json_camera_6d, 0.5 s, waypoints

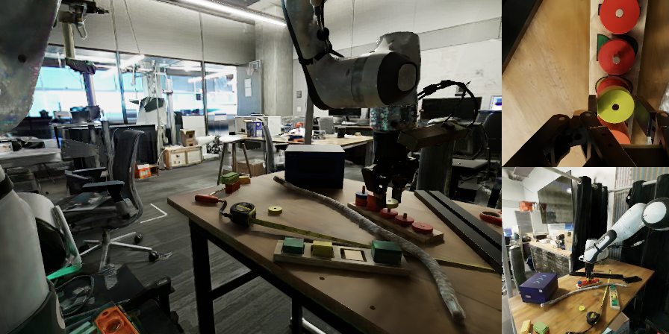R 317 77 602, 12 95 27, -93 21 -31, 36. Camera 259, -2 -98 -21
{"arm": {"position": [0.317, 0.077, 0.602], "rotation": [0.353, 0.217, -0.910, -0.928, 0.207, -0.310], "gripper": 0.036}}

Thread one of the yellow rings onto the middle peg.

{"arm": {"position": [0.315, 0.077, 0.599], "rotation": [0.348, 0.214, -0.913, -0.930, 0.203, -0.307], "gripper": 0.000}}
